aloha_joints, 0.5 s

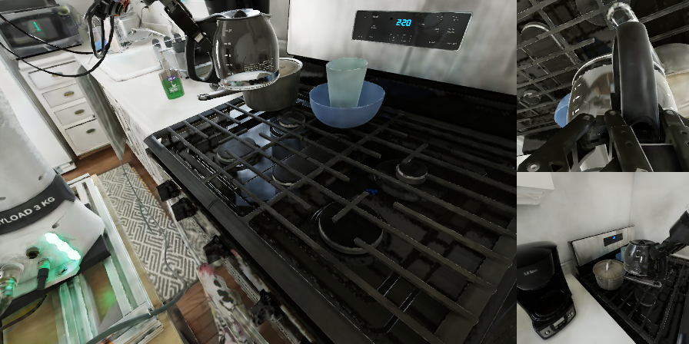R joints 20 -39 -8 -163 -42 142 69, 409 45 248, 45 -23 -86, 42 91 -2, 29. Camera 130 -511 367, 43 66 -62, 78 -62 -13
[0.352, -0.672, -0.132, -2.852, -0.736, 2.478, 1.205, 0.33]

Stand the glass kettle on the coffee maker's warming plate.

[0.468, -0.632, -0.070, -2.773, -0.680, 2.482, 1.176, 0.00]
